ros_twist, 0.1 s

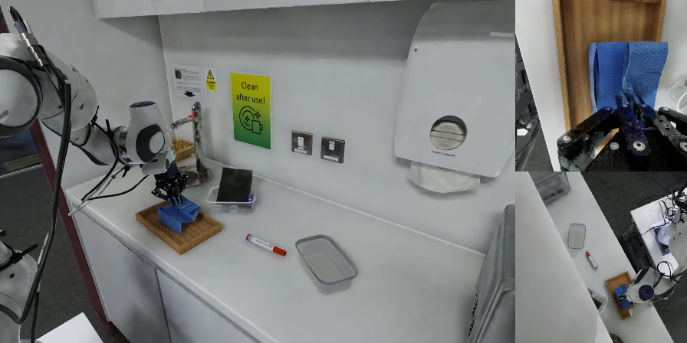R 492 257 84, 17 1 -99, 99 0 17, 8. Camera 63 -525 604, 65 63 -44, 69 -73 -2

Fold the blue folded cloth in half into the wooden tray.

twist: {linear: {x: -0.069, y: 0.003, z: -0.042}, angular: {x: 0.00, y: 0.00, z: 0.00}}
gripper: {position: 0.000}
